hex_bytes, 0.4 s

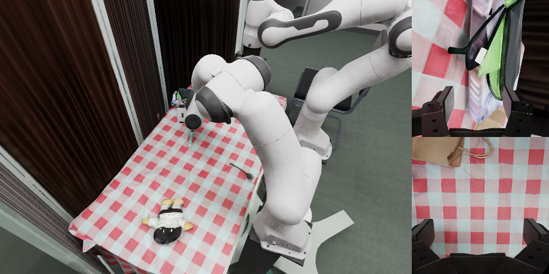R 195 626 950, -1 100 1, 89 2 -46, 85. L -48 848 966, 1 52 85, -1 -85 52, 48. Camera 934, 0 75 67, 100 0 0

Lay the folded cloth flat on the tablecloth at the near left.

8008008008008008000057FC7FC8337EA7FB81070B
